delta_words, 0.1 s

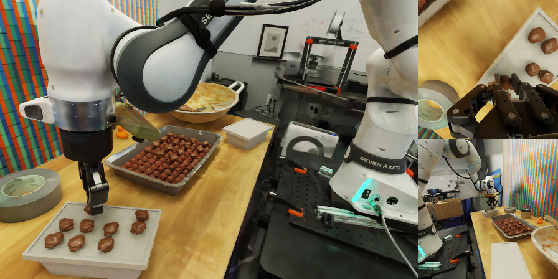R -185 325 342, -3 100 0, 58 1 -81, 23. Camera 417, 5 44 90, 99 -11 0

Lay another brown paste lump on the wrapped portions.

R right 6 up 9 away 2 tipright 1
